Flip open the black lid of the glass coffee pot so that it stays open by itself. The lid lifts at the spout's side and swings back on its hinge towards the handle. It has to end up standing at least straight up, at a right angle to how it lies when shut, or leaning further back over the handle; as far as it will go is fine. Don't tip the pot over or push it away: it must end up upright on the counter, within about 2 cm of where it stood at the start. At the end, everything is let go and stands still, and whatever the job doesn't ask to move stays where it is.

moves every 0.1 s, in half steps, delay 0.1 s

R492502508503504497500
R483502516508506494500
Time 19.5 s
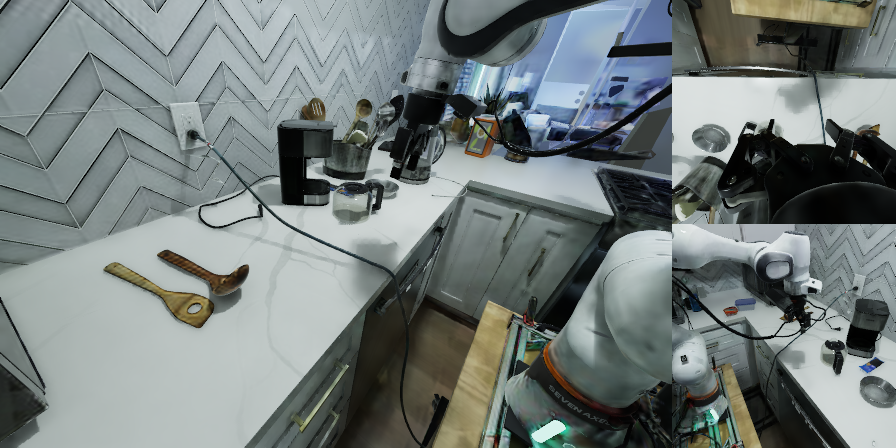C532 R541548390490600499442494419088e628473301

R462504539518514487500
R445504559528522479500
R425506583538530472500
R410508603543536468500
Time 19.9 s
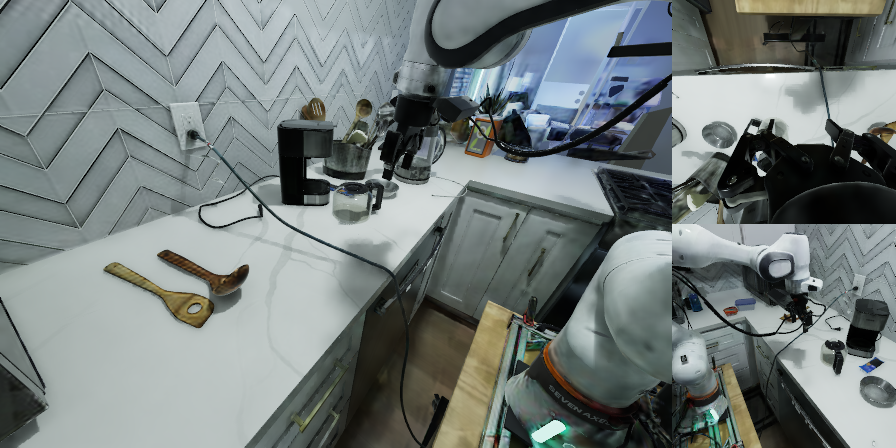C532 R538549392494600506438501422088e625472302

R400514619545538464500
R393518629547540464500
R397526633546540466500
R404532633543540468500
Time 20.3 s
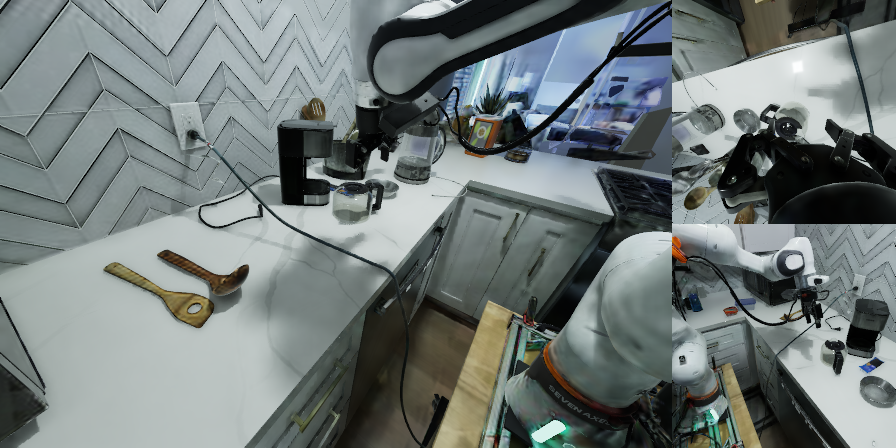C532 R526551405514595529428530437088e610470311

R426538620535538471500
R445540612531534475500
R467534584521524484500
R486526561515516489500
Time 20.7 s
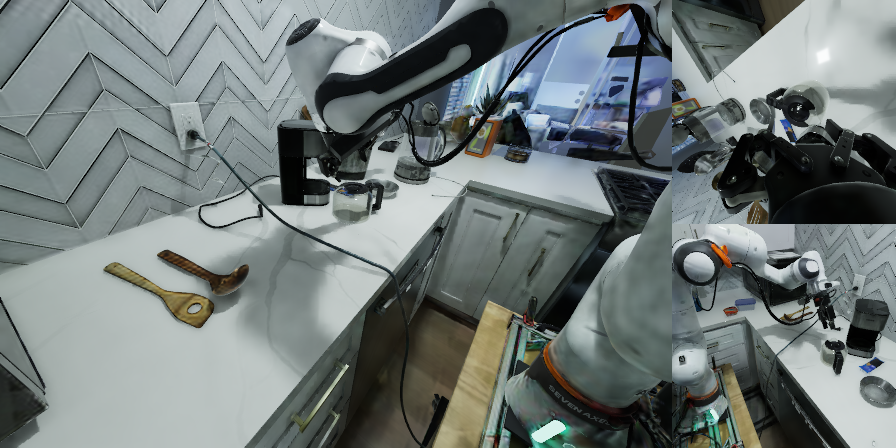C532 R515559423535583543426552459088e590475328

R493506534508510494500
R499490518506508495500
R503482512505506496500
R504480509505506496500
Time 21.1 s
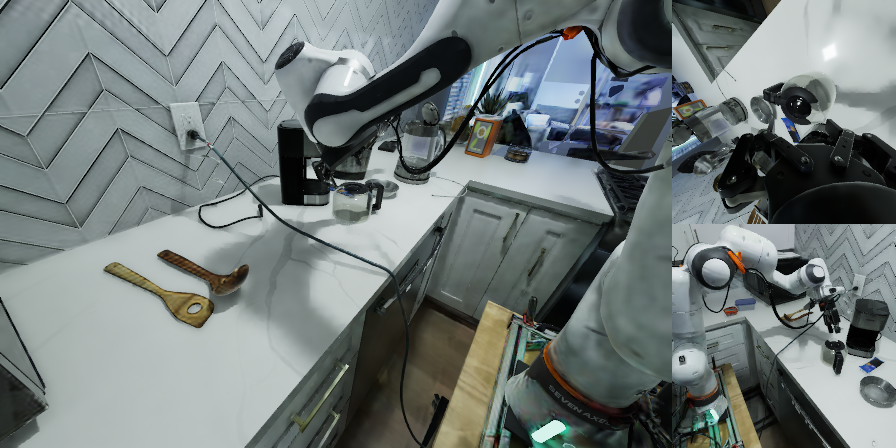C532 R513563428538581544426556463088e584478334

R503484507505504496500
R501488506503504497500
R500492504
R496496502
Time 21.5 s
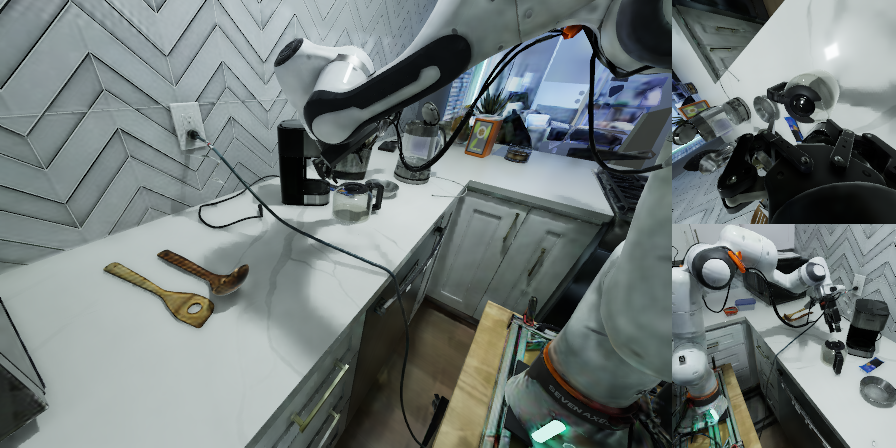C532 R514562429540580545426557465088e584479334

hold
hold
hold
hold
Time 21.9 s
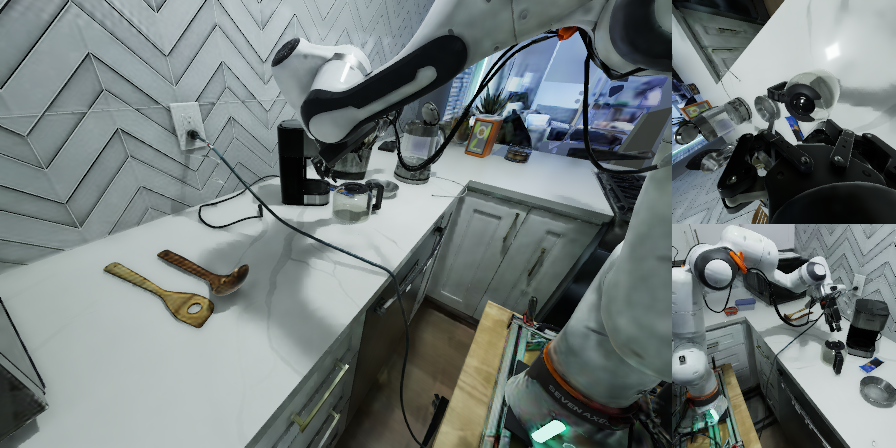C532 R513561429541580545426557466088e583479334

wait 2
R505506502
R508514503500502500500
R511522506
R515528509
R519530513
R520530515
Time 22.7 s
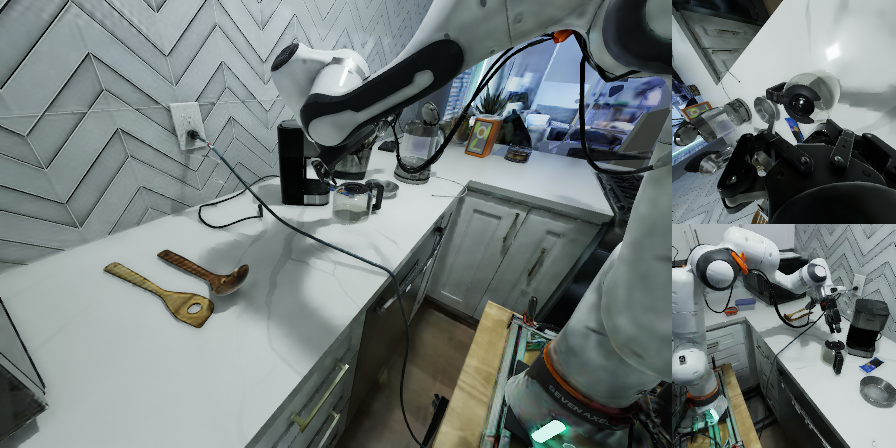C532 R513563430542579544426558466088e583479335

R523534516
R522536519
R522540521
R521542522
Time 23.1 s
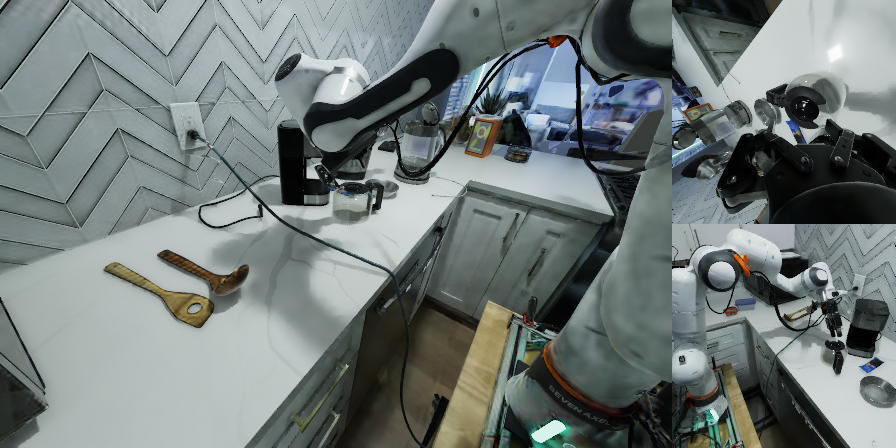C532 R516567432543579544426559467088e582480336

R521542522
R520542520
R519536518
R517532514
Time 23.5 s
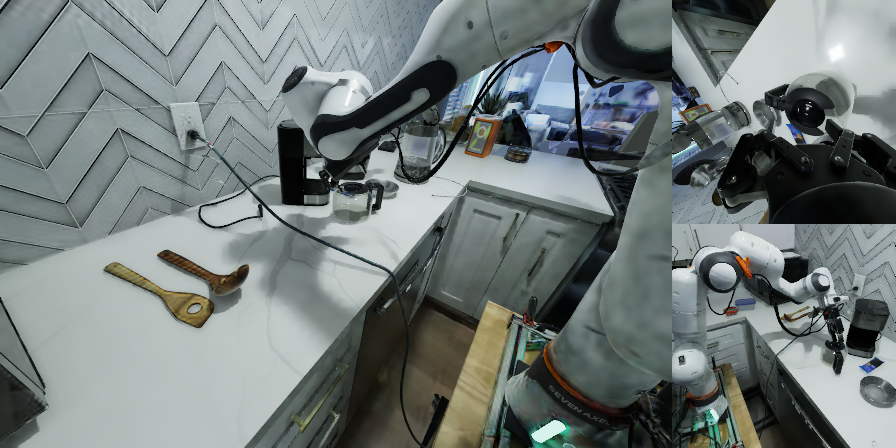C532 R519572435544579544426559467088e582481338

R514516507502498505500
R512502501
R510488493502498505500
R511476491502496505500
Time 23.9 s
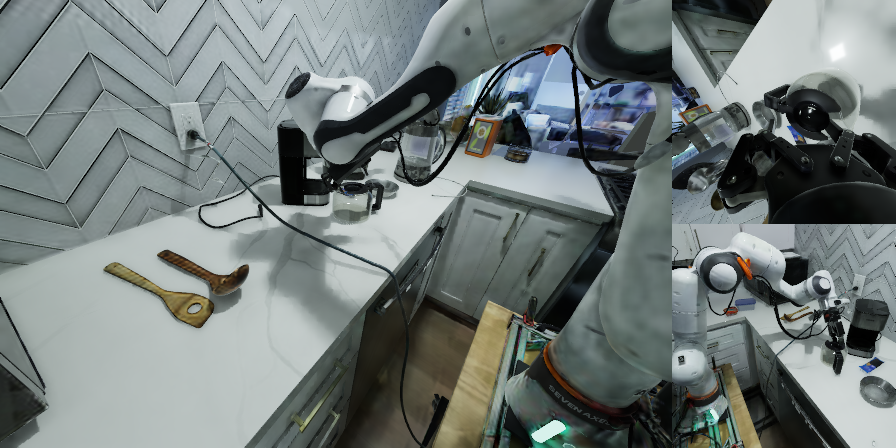C532 R520573436544579544426559468088e582481338

R510454489
R512436488
R521426488
R529420491
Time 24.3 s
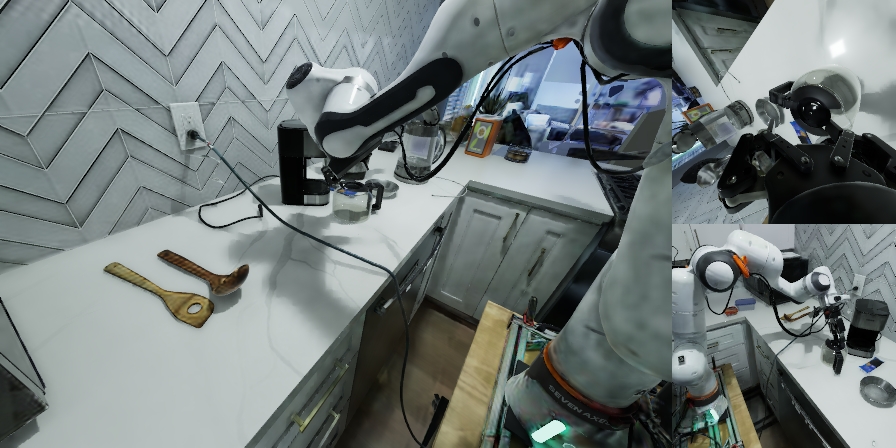C532 R520568436542578546425558469088e584480337

R545424498496496500500
R557428505494496501500
R569444513492496501500
R575458515492496501500
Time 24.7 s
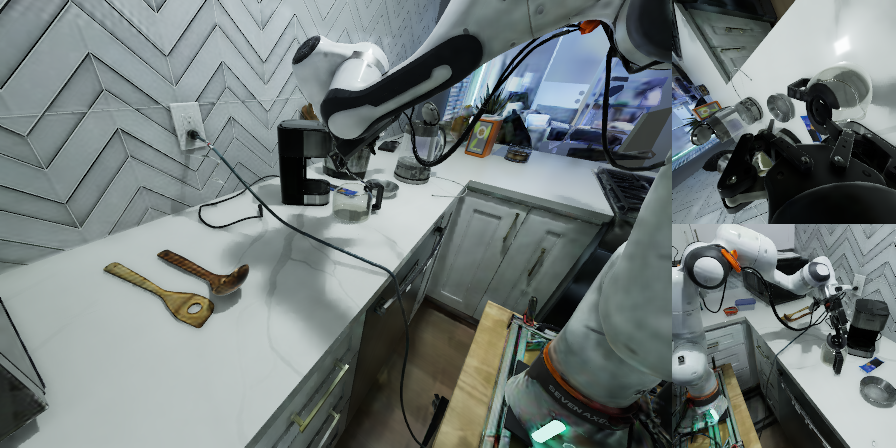C532 R525556438543577547425560470088e588477333

R576476514490496502500
R577490510490496502500
R568502505491496504500
R558510503494494505500
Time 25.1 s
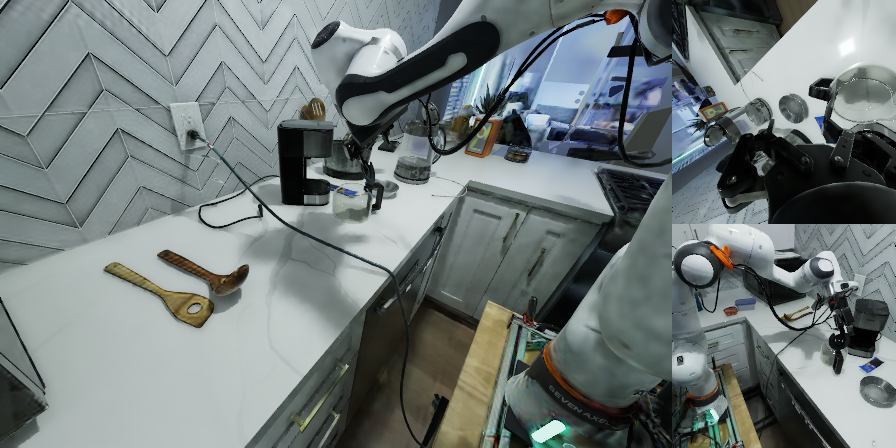C532 R535550443545577546426560471088e591475331

R543514498494492505500
R533516496494492505500
R523512492494492507500
R516510491494492507500
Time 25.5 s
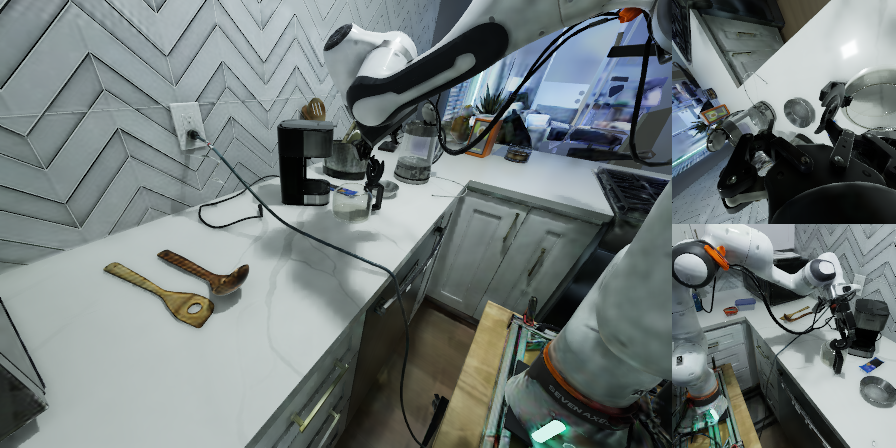C532 R541551444545577545426561471088e593475331

R510508489494492507500
R509506490496492506500
R507506490496492506500
R507506490496492506500
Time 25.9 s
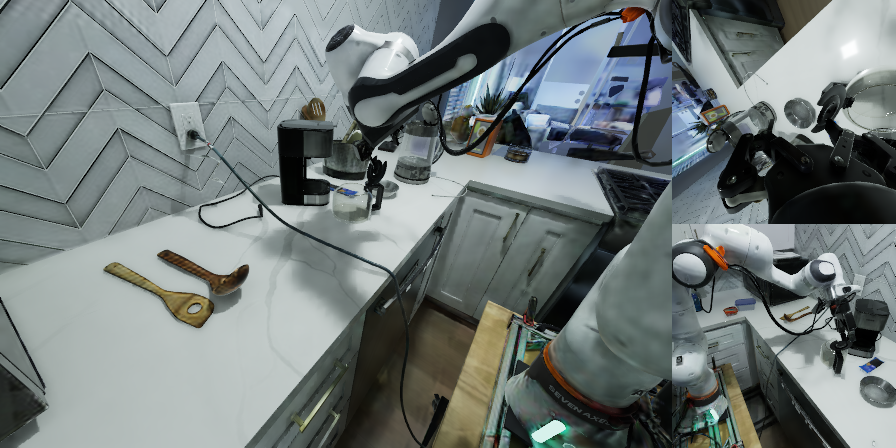C532 R541551444545577545426560471088e594475330

R509506490495492504500
R507504490495494504500
R504502494
hold
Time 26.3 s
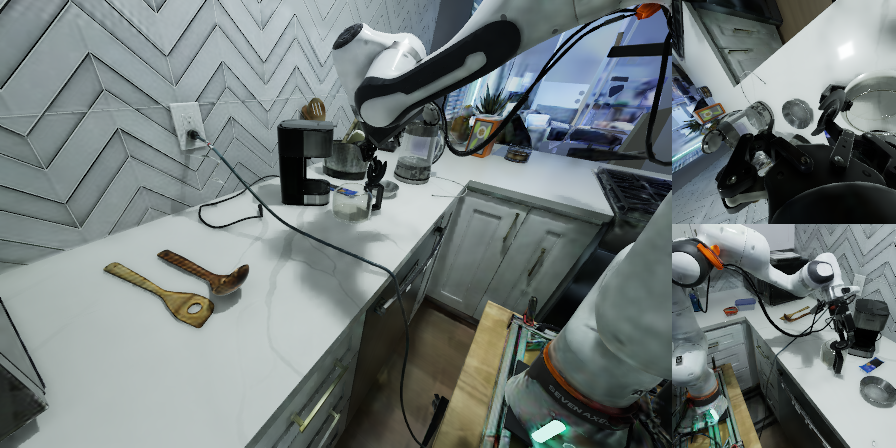C532 R542552443542579545425558467088e596474328

hold
R496502502
R497502503
R497502503
R497502503
R497502503
R497502503
R497502503
R497502503
R497502503
R497500503
